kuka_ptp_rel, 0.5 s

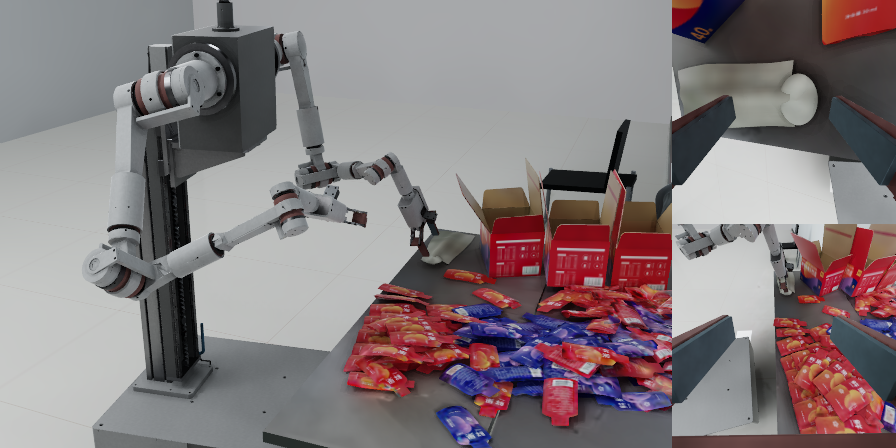R joints 107 -48 -86 -103 102 89 -57, 428 -271 302, 19 87 -46, 98 -21 0, 78. L joints -102 -95 142 -95 23 109 -29, 561 239 58, 33 35 -88, -19 -88 -43, 78. Torso joints 601. Base. Camera 781 -1809 868, -22 91 -34, 97 24 0

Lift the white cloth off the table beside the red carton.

L: PTP_REL {A1 0.78, A2 0.31, A3 -0.11, A4 2.11, A5 0.00, A6 -2.66, A7 -0.99}
